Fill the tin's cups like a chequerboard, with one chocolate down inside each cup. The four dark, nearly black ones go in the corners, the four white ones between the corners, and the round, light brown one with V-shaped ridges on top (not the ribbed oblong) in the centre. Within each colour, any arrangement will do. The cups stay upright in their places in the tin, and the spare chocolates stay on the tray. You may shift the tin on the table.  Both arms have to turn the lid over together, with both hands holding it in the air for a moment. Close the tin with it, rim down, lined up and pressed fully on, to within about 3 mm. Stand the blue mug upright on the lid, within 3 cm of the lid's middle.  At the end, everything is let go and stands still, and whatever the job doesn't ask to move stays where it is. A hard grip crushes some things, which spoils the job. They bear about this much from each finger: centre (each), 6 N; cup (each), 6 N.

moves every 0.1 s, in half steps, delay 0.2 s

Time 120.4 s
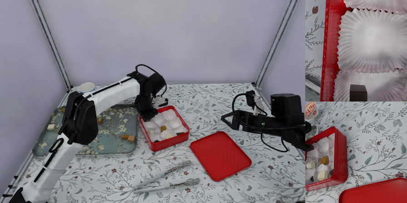C541 R573631367449552568584548526092 L492658395502597523551519416015

L500484504
L500484504
L500486504
L498490502
L498492500
L498496498
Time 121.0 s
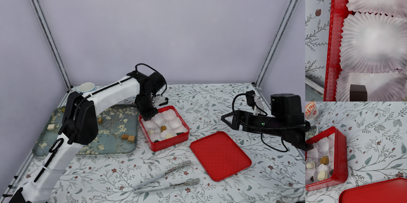C541 R573631367449552568584548526092 L493656395503597524551519416015

L498498498
hold
hold
hold
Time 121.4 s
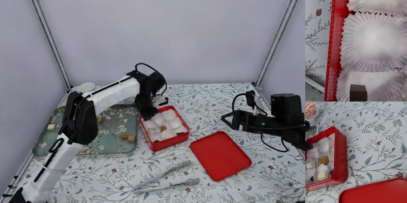C541 R573631367449552568584548526092 L493656395503597524551519416015

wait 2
L498508500
L496516498498500502500
L496524498496500502500
L500526500498500502500
L500534500496500504500
L500542498494500504500
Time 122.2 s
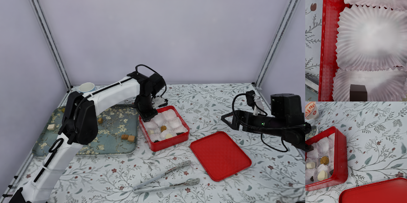C541 R573631367449552568584548526092 L492658394502597522551518416015

L498540500496500504500
L498540500496500504500
L500540498496500504514
L500538498496500504509
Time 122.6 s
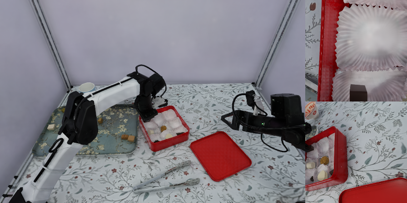C541 R573631367449552568584548526092 L492658394502598522551518416015

L500536500496500504505
L498536500
L498532498496500504500
L500520498
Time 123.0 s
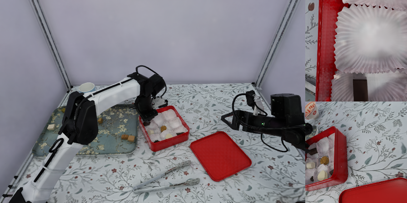C541 R573631367449552568584548526092 L492660394501598522551518416025

hold
L502496502
L500496502
L504470502504500496500
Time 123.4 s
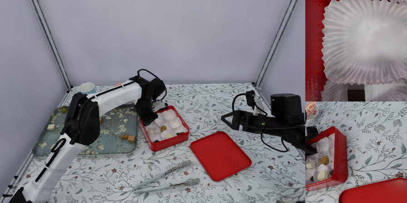C541 R573631367449552568584548526092 L492663394500598520551517416025

L506442504508500493500
L508414507513500487500
L509388509517500483500
L503362510521498479500
L495348508523496477500
L456374505521486479500
L422406503515476483500
